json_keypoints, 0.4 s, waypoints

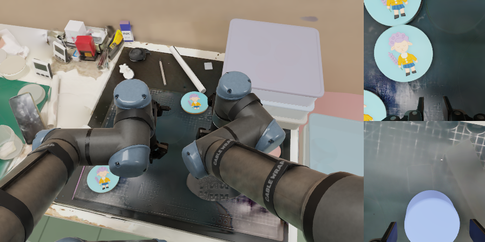R 437 1 43, -1 0 -100, 26 -97 0, 87. L 330 204 79, 0 0 -100, 13 -99 0, 27. Camera -6 10 875, 52 13 -85, 25 -97 0
{"right": {"points": [437.3, 1.1, 163.0, 422.6, 53.2, 43.1, 450.5, -50.6, 42.8]}, "left": {"points": [330.2, 203.4, 198.8, 332.7, 180.5, 78.8, 326.6, 226.7, 78.9]}}

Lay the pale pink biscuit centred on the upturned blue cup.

{"right": {"points": [439.4, -17.5, 190.1, 429.6, 35.5, 70.2, 454.1, -69.0, 70.0]}, "left": {"points": [330.3, 203.4, 198.8, 332.7, 180.3, 78.8, 326.6, 226.8, 78.9]}}
